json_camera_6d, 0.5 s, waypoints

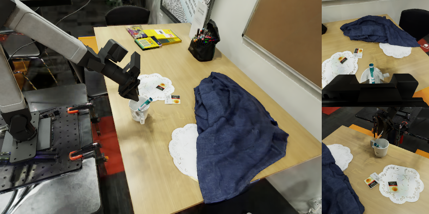R -104 -44 733, 71 44 56, 7 74 -67, 33. Camera 650, 9 -69 -72
{"arm": {"position": [-0.104, -0.044, 0.733], "rotation": [0.706, -0.508, -0.494, 0.067, 0.741, -0.668], "gripper": 0.033}}

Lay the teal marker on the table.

{"arm": {"position": [-0.092, -0.055, 0.740], "rotation": [0.599, -0.604, -0.527, 0.147, 0.729, -0.669], "gripper": 0.034}}
